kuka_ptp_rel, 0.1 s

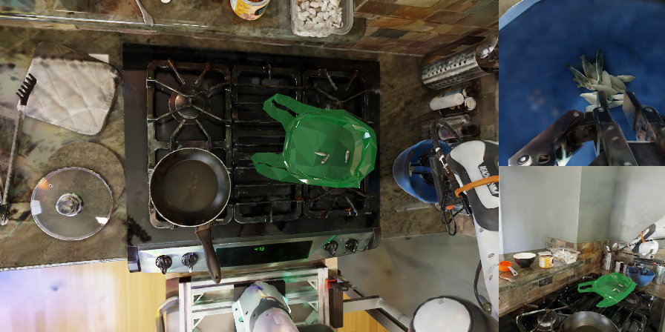R joints -40 32 -10 -100 9 131 20, 432 -505 44, 0 0 -100, 97 25 0, 23. Camera 452 209 770, -1 -21 -98, 0 -98 21

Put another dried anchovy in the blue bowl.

PTP_REL {A1 0.05, A2 -0.54, A3 -0.10, A4 0.09, A5 -0.14, A6 -0.66, A7 0.07}
